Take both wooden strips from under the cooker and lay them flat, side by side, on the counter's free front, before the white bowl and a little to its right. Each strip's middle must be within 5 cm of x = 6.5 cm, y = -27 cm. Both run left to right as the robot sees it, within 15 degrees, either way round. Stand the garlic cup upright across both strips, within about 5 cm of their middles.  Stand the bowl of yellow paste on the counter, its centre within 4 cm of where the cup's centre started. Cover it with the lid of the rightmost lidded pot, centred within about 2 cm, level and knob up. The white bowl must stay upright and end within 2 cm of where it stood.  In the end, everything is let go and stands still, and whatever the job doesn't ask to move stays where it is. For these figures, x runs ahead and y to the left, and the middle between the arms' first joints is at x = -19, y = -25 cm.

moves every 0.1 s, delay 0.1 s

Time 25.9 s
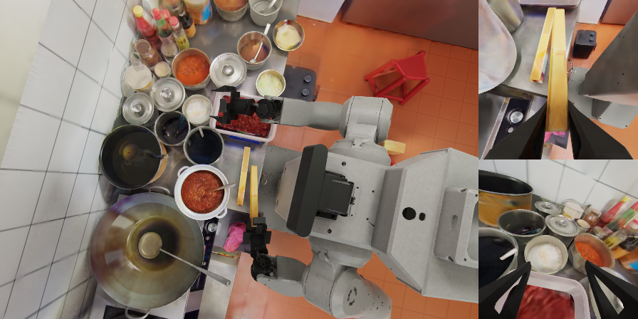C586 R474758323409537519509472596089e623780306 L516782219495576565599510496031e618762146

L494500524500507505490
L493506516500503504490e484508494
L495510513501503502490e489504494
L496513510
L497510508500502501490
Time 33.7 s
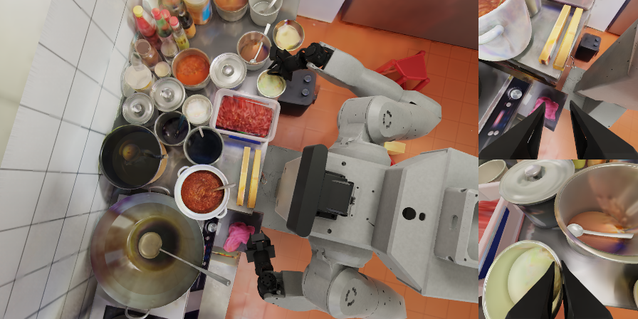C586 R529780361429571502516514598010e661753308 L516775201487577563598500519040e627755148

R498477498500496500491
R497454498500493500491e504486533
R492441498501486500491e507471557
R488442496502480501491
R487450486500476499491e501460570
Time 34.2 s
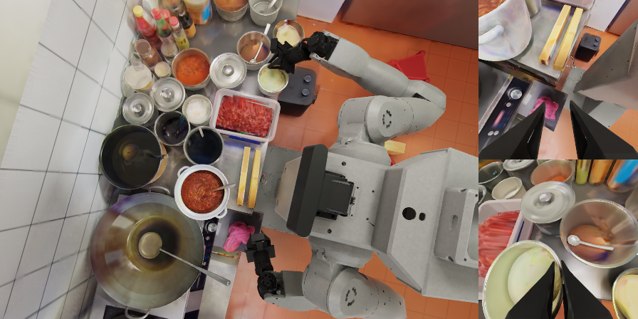C586 R528764361429570492504515599010e662747320 L516775201487577563598500519040e627755148

R486449482500475499491e495462568
R484464471501479500491e493472551
R484479460501483500491e492482535
R486492456500488500491
R492497471499493500491
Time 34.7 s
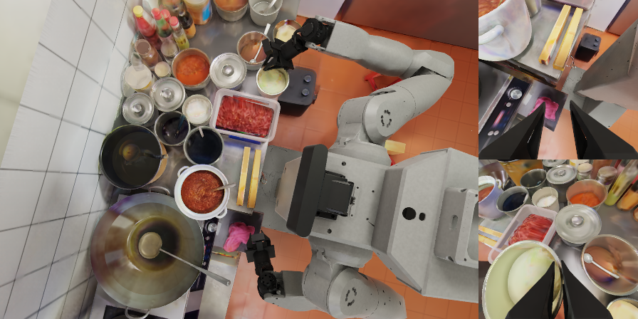C586 R521750348434571473476514596010e660736340 L516775201487577563598500519040e627755148

R493498474500494500491
R490498469501493500491
R489499461500491500491
R493497469499492500491
R492497474501494501491
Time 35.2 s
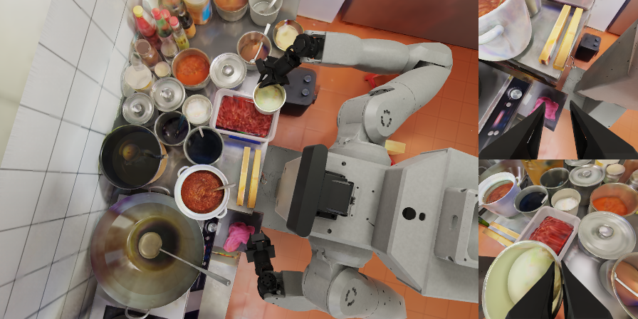C586 R518751333439571465466516593010e657733347 L516775201487577563598500519040e627755148

R489498470501494501491
R488497460500491500491
R492495470500492500491
R491496474501493501491
R490498469500493501491
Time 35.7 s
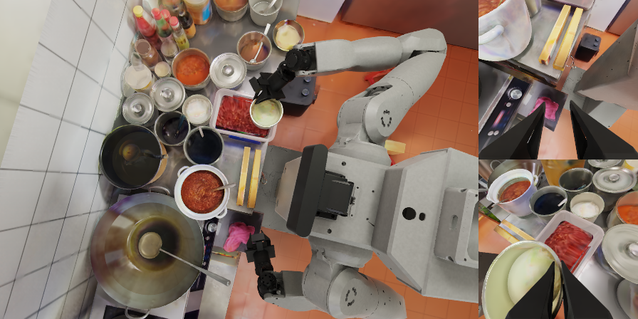C586 R514751321441571462458514590010e650731357 L516775201487577563598500519040e627755148

R489497461499491500491
R491494471500492501491
R490495475502493502491
R489497470501493501491
R489495461499491501491e456488536
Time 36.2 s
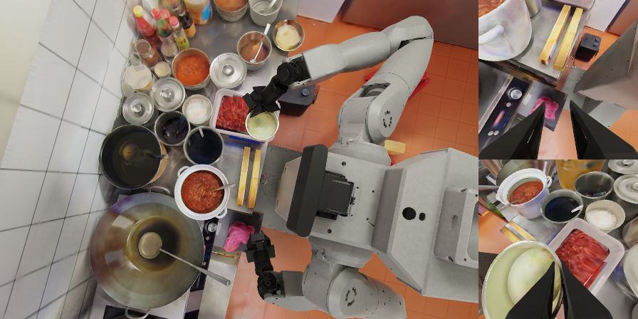C586 R509752305447572455449516585010e639729368 L516775201488577563598500519040e627755148

R491493473501493502491
R489494475502494502491
R489496469500493501491e445463541
R488495459500490501491e422434556
R488495467501491502491e422423555
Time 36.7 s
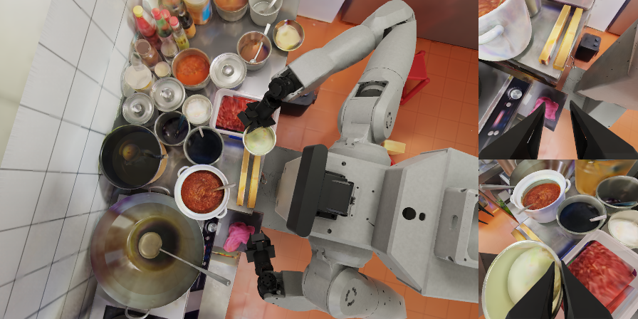C586 R506751292451570449441516579010e623725379 L516775201487577563598500519040e627755148

R486500463502491501491e420454541
R486504457502491500491e428507517
R482508451502491501491e428544498
R482507453502492501491e431542497
R482519450502492501491e433549492
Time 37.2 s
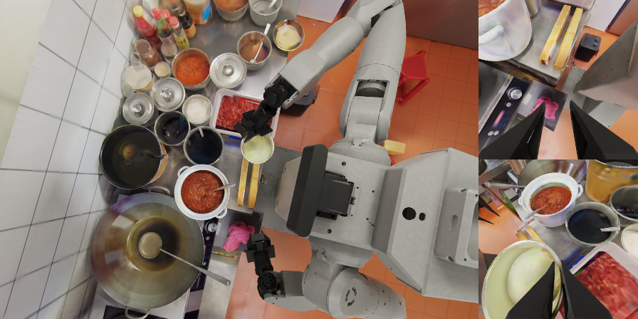C586 R504752285453571447437515576010e611720385 L516775201487577563598500519040e627755148

R482531446502492501491e434554488
R482540444502492501491e435556485
R482541447502492502491e437549487
R483544448502492502491e440545487
R485546450502493502491e443540489
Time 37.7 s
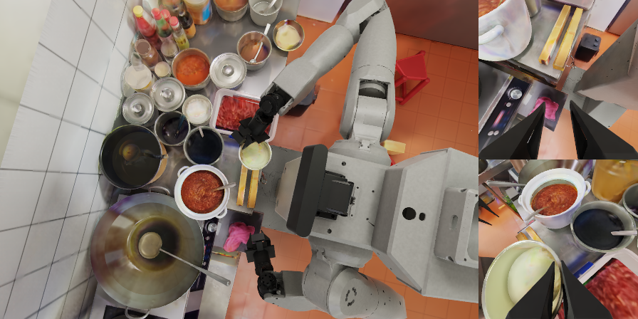C586 R502758279455571445435517575010e604728384 L516775201487577563598500519040e627755148

R486545454502494502491e447534490
R487542458502494502491e451528492
R488537463502495503491e456522494
R490532469501496503491e461516496
R491526475501497503491e467510498
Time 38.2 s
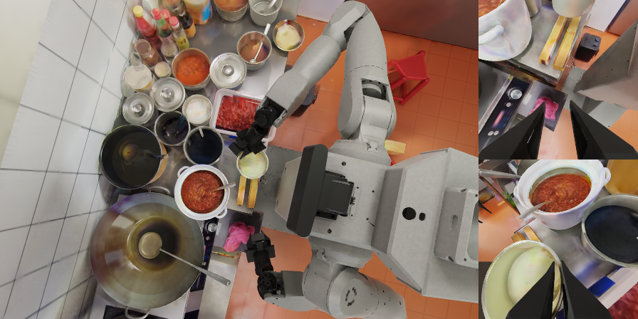C586 R500768271457572445433516572010e595734382 L516775201487577563598500519040e627755148

R492520482501498502491e473506499
R492513488e480503500
R491505494
R493501498
R496499499
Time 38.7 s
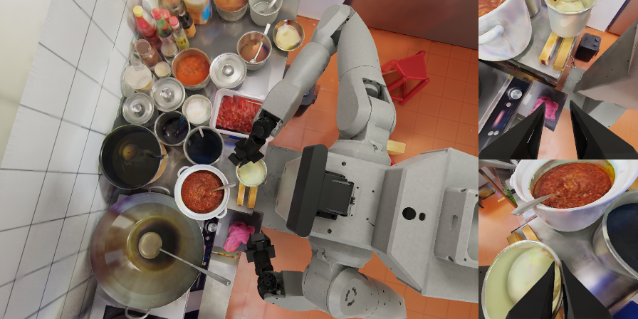C586 R499774265458572444431515571010e588736382 L516775201487577563598500519040e627755148

Re497497502
Re497496502
R498499501
hold
hold
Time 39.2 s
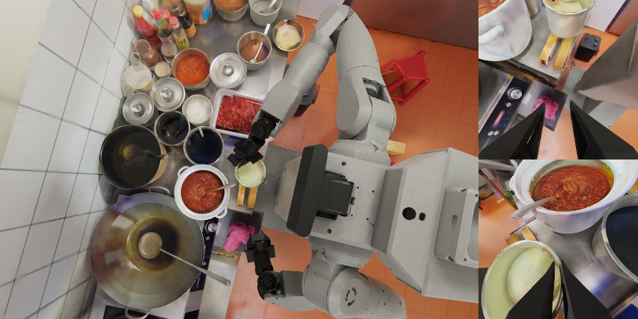C586 R498774264458571444431514571010e587736382 L516775201487577563598500519040e627755148

R500500501500500501527
R500500500500500500527
R501500500500500500522
R501500500
hold
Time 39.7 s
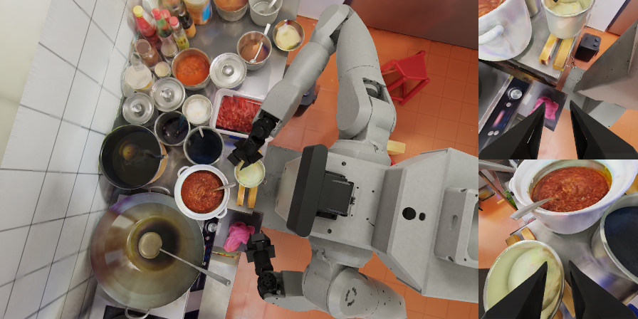C586 R498774264457571444431514571035e587735382 L516775201487577563598500519040e627755148

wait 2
R500477504
R501454509
R506449525502499502500
R512460538503499503500
R519482545504499501500e533413529
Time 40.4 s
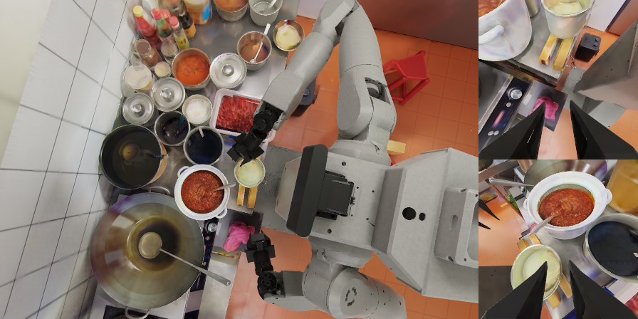C586 R499758270456570444430513570035e588725387 L516775201487577563598500519040e627755148

R521490548504499501500e539405524
R522493552504499502500e542398519
R518494543504499502500e535414513
R520496548504500502500e538407508
R519494553504500503500e540400502
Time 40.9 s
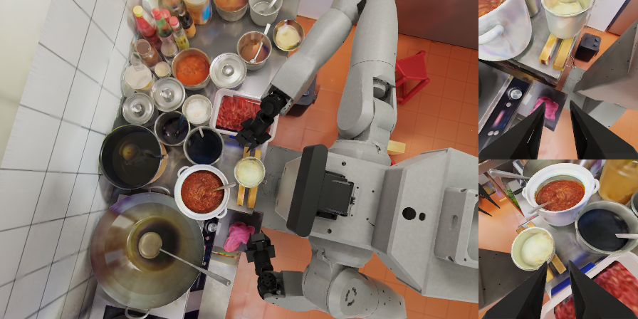C586 R505757283456571445430511570035e598699393 L516775201487577563598500519040e627755148

R523498556505500502500e540395496
R523501546504499500500e532412494
R524501549504499501500e530409489
R525500552505499501500e529408483
R526501555505499501500e528409479
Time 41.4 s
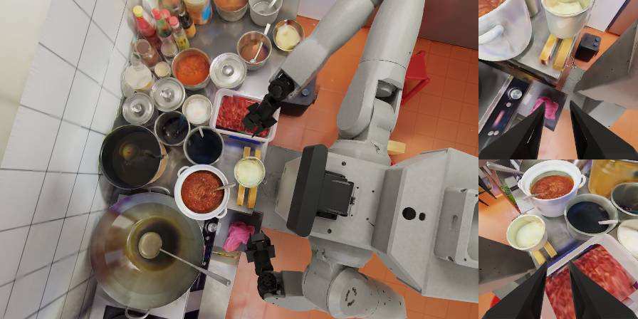C586 R510756296454571447429506570035e609674392 L516775201487577563598500519040e627755148

R523501546504499501500e522427480
R523502548505499501500e520430478
R524502549505499502500e518435476
R524503549506499502500e517441475
R518503537505500501500e511459481
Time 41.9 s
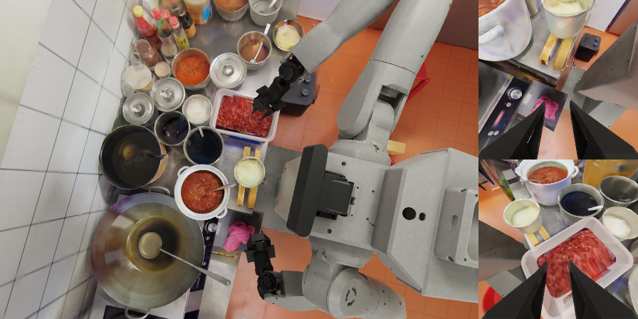C586 R519756313453572449427501569035e616650385 L516775201487577563598500519040e627755148

R516503534505500501500e509467483
R517503531504499502500
R520505533504499502500
R513503525503500501500
R514503524503500501500
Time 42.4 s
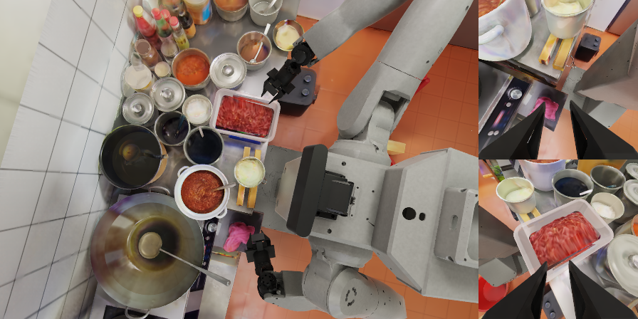C586 R526758329451574455428493569035e621636378 L516775201487577563598500519040e627755148

R517504527504499503500
R522506533505499503500
R513503525504499502500
R512504524505500502500
R516505527505499504500
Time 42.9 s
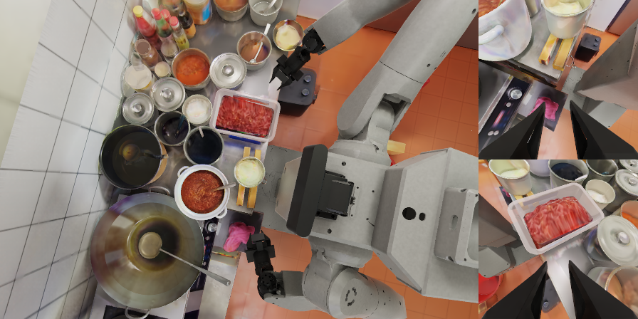C586 R533759341448574459426485566035e623629373 L516775201487577563598500519040e627755148

R522507531505499504500
R514505525504500502500
R512504524504500502500
R516504526505498504500
R521506531506498504500
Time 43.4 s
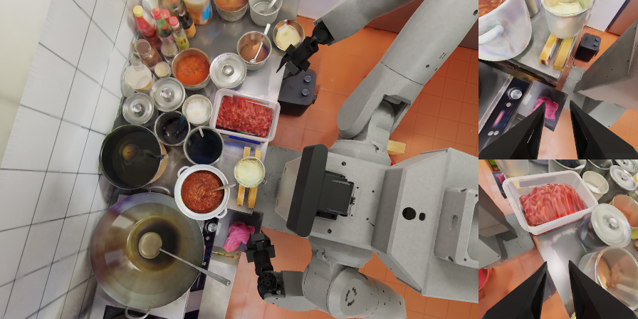C586 R542762352445574462426477563035e625627370 L516775201487577563598500519040e627755148

R513504525505500503500
R511503522504500503500
R515504525504499504500
R521506530505499504500
R514504525505500503500
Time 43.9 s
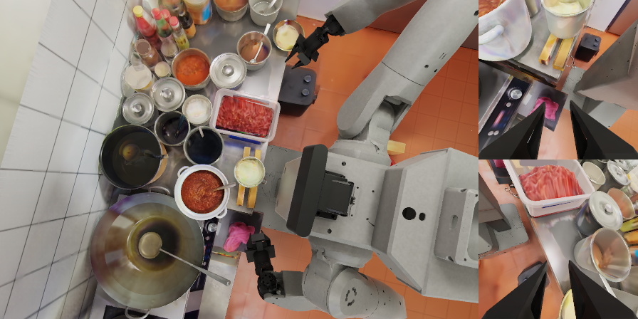C586 R551765366441574468427467559035e628627369 L516775201487577563598500519040e627755148

R511503522504499503500e501501500
R514504525504498504500e502503501
R518506529505499504500
R516507523504500502500
R508504516502499503500
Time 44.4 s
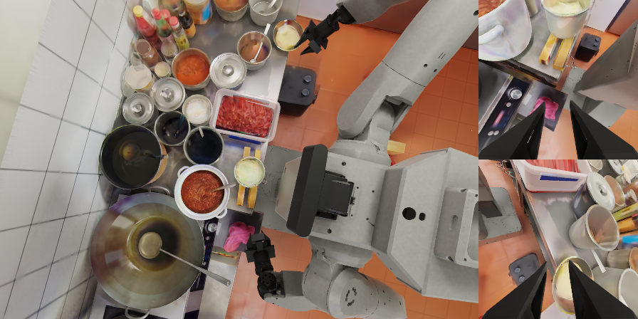C586 R559767380438574474428459556035e630628368 L516775201487577563598500519040e627755148

R506503513502498503500
R507504513502499503500
R508504513
R504503509501500502500e496502504
R503503506e494501504
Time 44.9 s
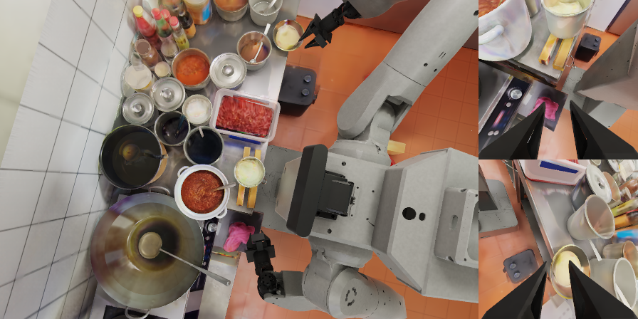C586 R561767385434571476429453553035e632630368 L516775201487577563598500519040e627755148

R505504504501499500500
R506504504
R504503505501499501500
R504503505
R502502502e494501504
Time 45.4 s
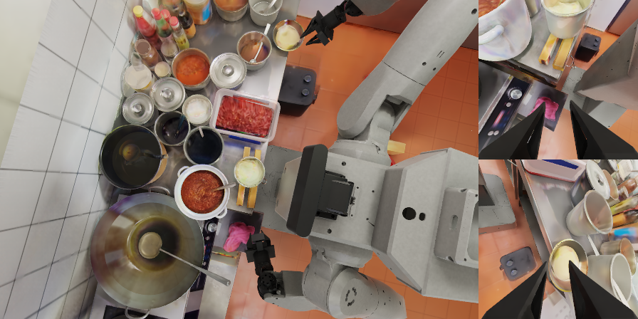C586 R564769388434572476429452551035e631630369 L516775201487577563598500519040e627755148

Re494500503
R502503498
R501503498
R500502498
R499501498
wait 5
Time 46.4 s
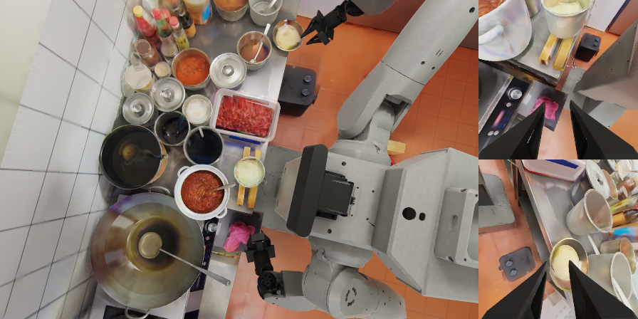C586 R564769388434571476429451552035e630631371 L516775201487577563598500519040e627755148

R502514499
R504524498
R503527497
R496521498e488515515
R492515502e485510513
R494514503
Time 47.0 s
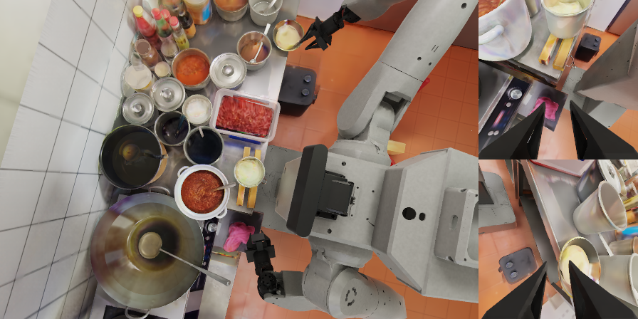C586 R563778388433570476429451551035e628637375 L516775201487577563598500519040e627755148

R499510501
R499507502
R497506503
R497507503e490504507
R497508501e488504507
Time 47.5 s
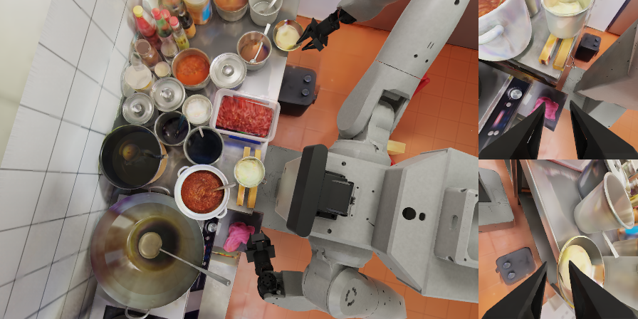C586 R562782388434571475429451551035e625640378 L516775201487577563598500519040e627755148

R498508501
R499508502
R499505502
R500502502
hold
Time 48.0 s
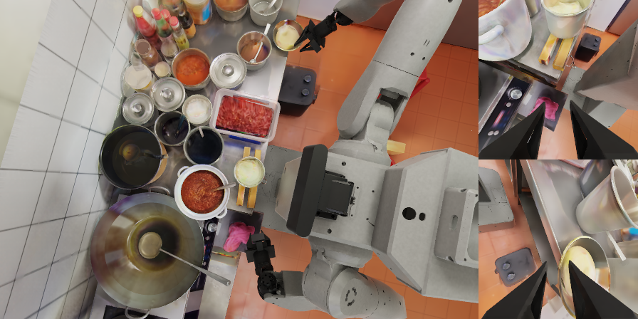C586 R560784388434571475429452551035e622642380 L516775201487577563598500519040e627755148

R500500502
hold
R500500502
R500500502501501500465
R499500502501500500465
R498500501500500500479
R500501500500500500494
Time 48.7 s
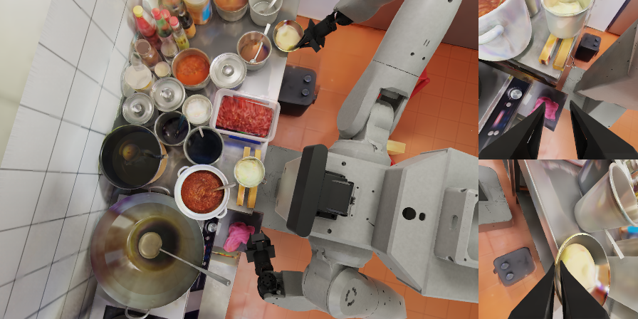C586 R560784389433571477430451552007e622642380 L516775201487577563598500519040e627755148

R501501500500500500494
R500501500500500500494
R501488490
R503475480500499500494
R504477470500498500494e495472488
R504486468e493480492
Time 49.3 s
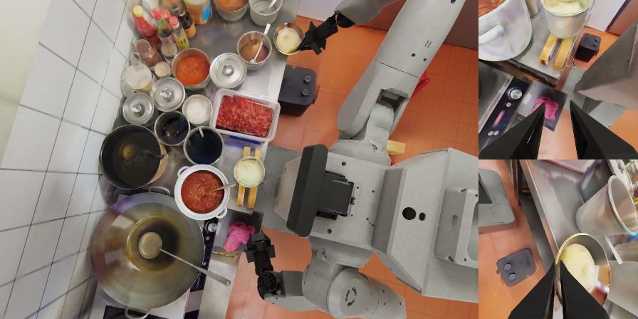C586 R561779382434571475429451551007e622638378 L516775201487577563598500519040e627755148

R505497467500499500494
R501499464
R496496462499498501494
R495496466e492494500
R492496467e490495502
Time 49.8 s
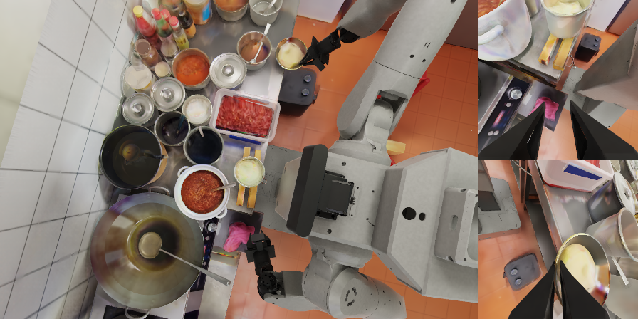C586 R561779365435571473427452549007e621634377 L516775201487577563598500519040e627755148

R491498466501499500494
R492498465
R485498467
R479499468499499501494
R480499471
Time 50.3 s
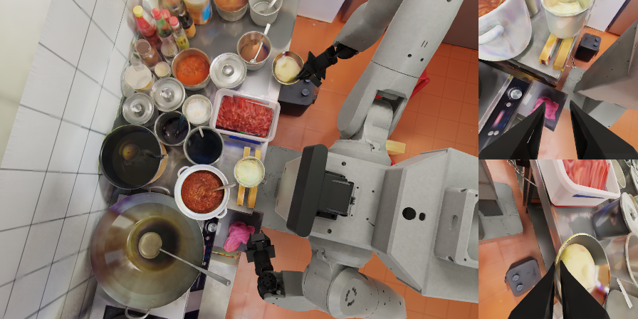C586 R557779351437573474426452547007e618635378 L516775201487577563598500519040e627755148

R479500476e494512508
R480502482500499501494e494512508
R480502485
R486502485
R491500491
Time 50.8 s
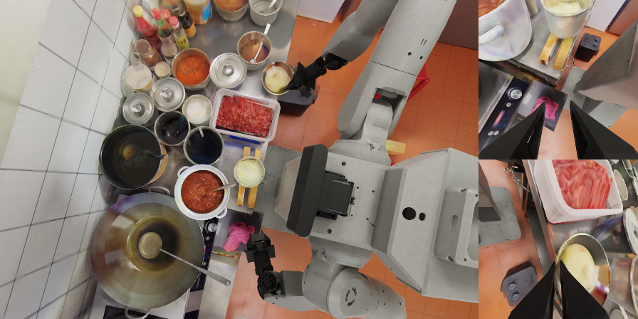C586 R548780342437573473425452546007e617640381 L516775201487577563598500519040e627755148

R493502495
R495506497
R494507496
R493506496
R494505497
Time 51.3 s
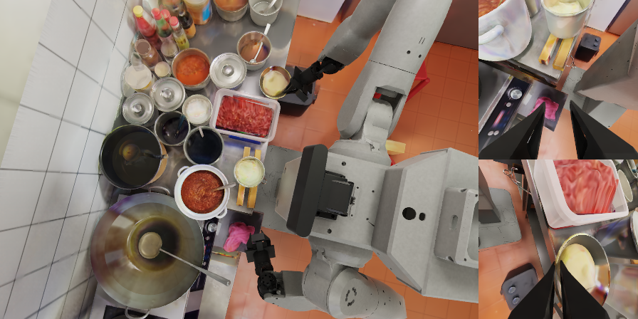C586 R546783340437572472425452546007e616644383 L516775201487577563598500519040e627755148

R494505498
R495505498
R496502498
R498501499
hold
